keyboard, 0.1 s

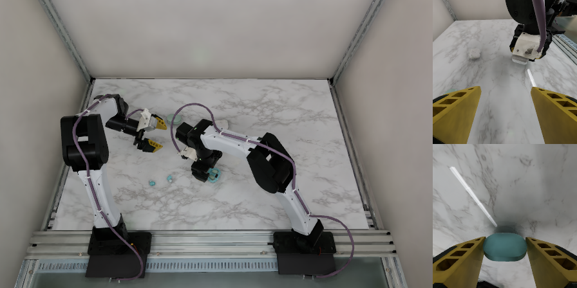R -18 925 424, 7 100 -4, 45 0 89, 63. L -187 847 519, 89 44 -9, -10 0 -99, 76. Camera 956, 1 86 50, 100 -1 0

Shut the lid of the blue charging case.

R> x7
